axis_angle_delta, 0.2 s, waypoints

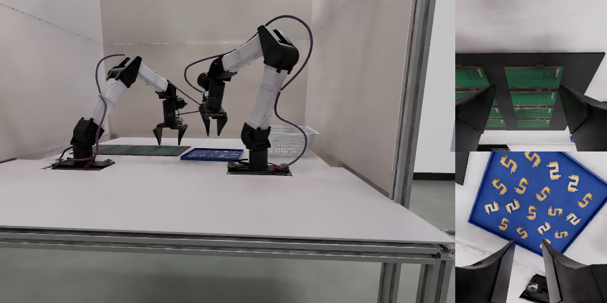R 177 -128 104, 40 20 -89, 41 -91 -2, 38. L 390 112 29, 16 0 -99, -2 -100 0, 94. Camera -890 -273 226, 98 8 -18, 8 -100 0

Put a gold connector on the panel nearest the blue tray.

right position: -0.3 -0.5 -1.0; rotation: -0.10 0.00 -1.00 13.2; gripper: 3.8
left position: -1.0 4.3 3.6; rotation: -0.08 -1.00 0.01 6.2; gripper: 9.5
